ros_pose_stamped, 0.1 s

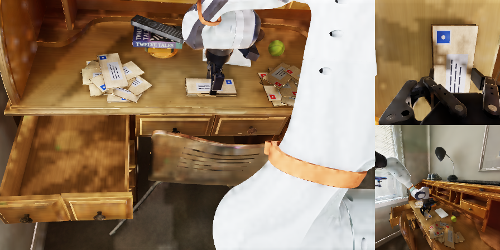R 602 -159 18, 0 0 -100, -97 23 0, 69. Camera -70 233 713, 58 -29 -76, -32 -94 11
pose: {position: {x: 0.6024, y: -0.1589, z: 0.0182}, orientation: {x: 0.622, y: -0.783, z: 0.001, w: 0.003}}
gripper: {position: 0.0690}

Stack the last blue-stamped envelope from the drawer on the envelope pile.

pose: {position: {x: 0.6046, y: -0.1599, z: 0.0164}, orientation: {x: 0.625, y: -0.781, z: 0.001, w: 0.003}}
gripper: {position: 0.0873}
